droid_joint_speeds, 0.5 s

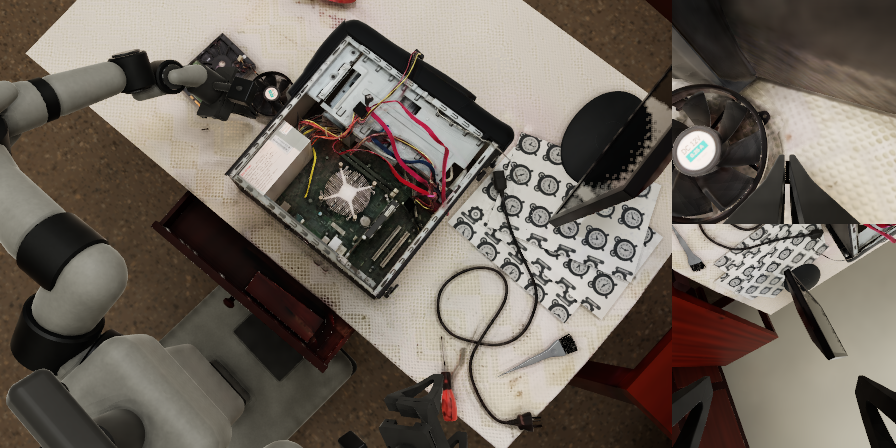R joints 49 68 126 -142 25 -41 -84, 279 -255 381, 77 3 -64, 30 87 40, 89. L joints -30 82 -50 -95 36 -8 -46, 410 324 46, 29 -61 -74, -91 -42 -1, 3. Camera 263 -69 1128, 11 11 -99, 72 -69 0

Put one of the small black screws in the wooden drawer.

[0.00, 0.00, 0.00, 0.00, 0.00, 0.00, 0.00, 0.01, -0.01, 0.05, -0.04, -0.07, -0.02, 0.01, 0.05, 1.00]
